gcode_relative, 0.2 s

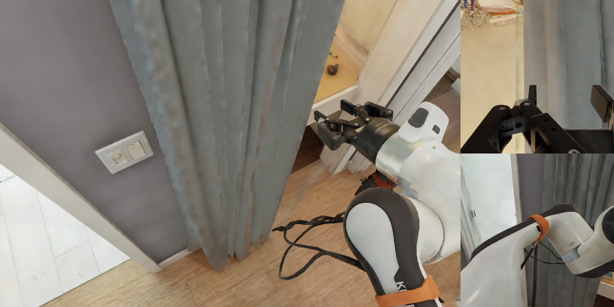R 435 -341 1311, 90 9 -42, -10 100 0, 60. Camera 138 -7 1857, 44 -17 -88, -35 -94 0

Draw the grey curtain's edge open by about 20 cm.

G91 G1 X24.9 Y5.3 Z-11.4 A0.0 B0.0 C0.0 S59.4
